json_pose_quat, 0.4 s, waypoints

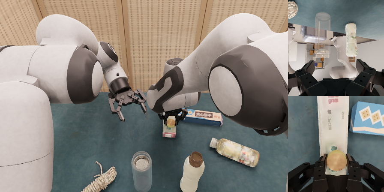R 537 -73 57, -1 -2 -100, -7 -100 2, 37. L 447 85 203, -82 -46 -33, 49 -87 -2, 85. Camera -37 23 750, 73 4 -68, 3 -100 -2
{"right": {"position": [0.537, -0.073, 0.057], "rotation": [0.011, 0.999, -0.035, -0.002], "gripper": 0.037}, "left": {"position": [0.447, 0.085, 0.203], "rotation": [0.139, 0.789, 0.212, -0.560], "gripper": 0.085}}

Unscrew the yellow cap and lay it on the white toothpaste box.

{"right": {"position": [0.543, -0.071, 0.058], "rotation": [0.002, 0.999, -0.037, -0.002], "gripper": 0.060}, "left": {"position": [0.449, 0.085, 0.202], "rotation": [0.144, 0.792, 0.212, -0.554]}}
